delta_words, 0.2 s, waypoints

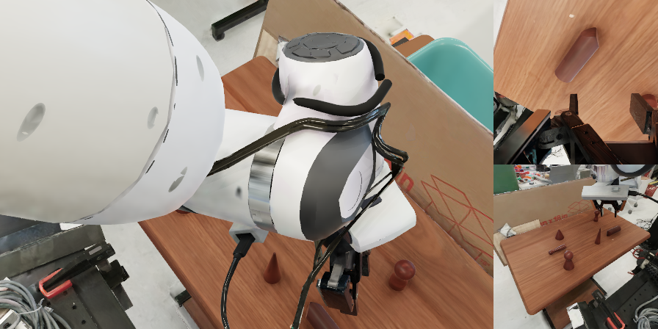R 132 687 254, 20 94 -28, 37 19 91, 55. Camera 769, 0 85 53, 100 0 0

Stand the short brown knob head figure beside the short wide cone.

R right 27 down 3 away 18 tipaway 3 ccw 18 tipleft 9 open 1
